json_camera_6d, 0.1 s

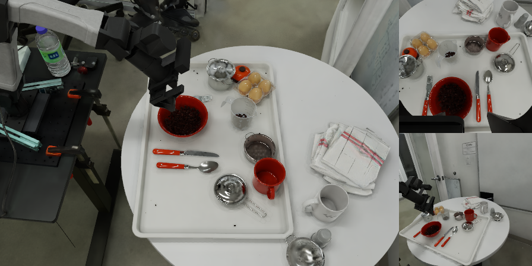R -76 -98 996, 60 44 66, -4 85 -53, 74. Camera 1030, 0 -52 -85
{"arm": {"position": [-0.076, -0.098, 0.996], "rotation": [0.797, -0.296, -0.526, -0.036, 0.846, -0.531], "gripper": 0.074}}

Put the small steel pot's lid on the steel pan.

{"arm": {"position": [-0.105, -0.113, 1.002], "rotation": [0.852, -0.255, -0.458, -0.023, 0.854, -0.519], "gripper": 0.074}}
